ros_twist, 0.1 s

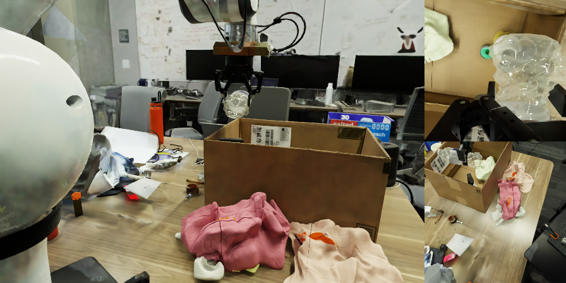R 647 277 355, 6 7 -100, -57 82 2, 64. Camera 8 -257 469, 68 68 -27, 71 -71 0

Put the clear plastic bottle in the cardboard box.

twist: {linear: {x: 0.186, y: -0.198, z: -0.043}, angular: {x: 0.07, y: -0.06, z: -0.38}}
gripper: {position: 0.025}
